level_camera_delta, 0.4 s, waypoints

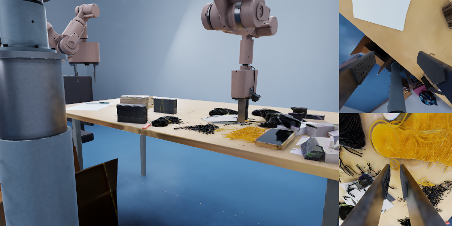R 280 175 860, 2 100 3, -64 3 -77, 17. L -429 41 1194, 1 100 3, 99 -1 10, 82. Camera 216, 0 18 98, 100 0 0

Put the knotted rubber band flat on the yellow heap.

R497506440500493500498 L500500500500500500500
